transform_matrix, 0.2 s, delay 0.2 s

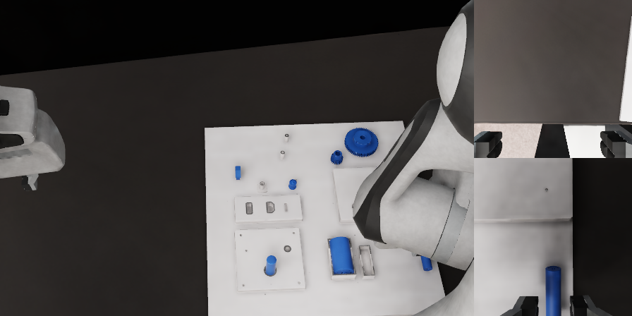R 274 -373 39, -4 0 -100, -12 -99 0, 25. L 330 244 308, -2 0 -100, -1 -100 0, 78. Camera -112 9 963, 55 -9 -83, -16 -99 0
right matrix: 0.991 -0.123 -0.043 0.274 -0.123 -0.992 0.004 -0.373 -0.044 0.001 -0.999 0.039; gripper: 0.025
left matrix: 1.000 -0.007 -0.018 0.330 -0.007 -1.000 0.004 0.244 -0.018 -0.004 -1.000 0.308; gripper: 0.078

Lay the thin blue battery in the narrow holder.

right matrix: 0.992 -0.123 -0.041 0.273 -0.123 -0.992 0.005 -0.373 -0.041 0.000 -0.999 0.033; gripper: 0.026
